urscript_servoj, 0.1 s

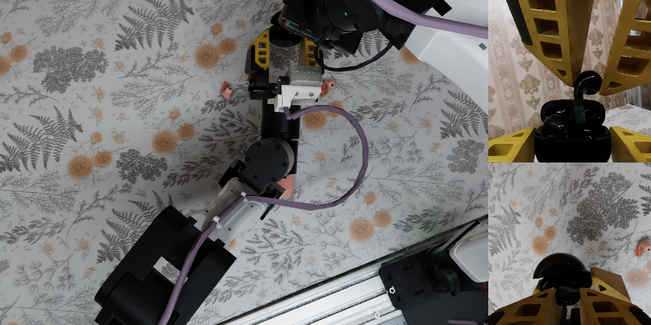R joints 15 97 94 -62 3 57, 389 -191 204, 42 7 -91, -58 -75 -33, 15. L joints -62 146 86 81 -33 21, 392 -173 160, 87 -38 30, -36 -92 -14, 49. Camera 133 -6 762, 18 -8 -98, -36 -93 1
servoj([0.2683, 1.6993, 1.6461, -1.0736, 0.0505, 1.0016]) # right
rq_move(213) # right
servoj([-1.0828, 2.5418, 1.4989, 1.4190, -0.5831, 0.3715]) # left
rq_move(121) # left

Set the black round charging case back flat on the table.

servoj([0.2788, 1.7447, 1.6375, -1.0743, 0.0516, 1.0028]) # right
rq_move(228) # right
rq_move(136) # left
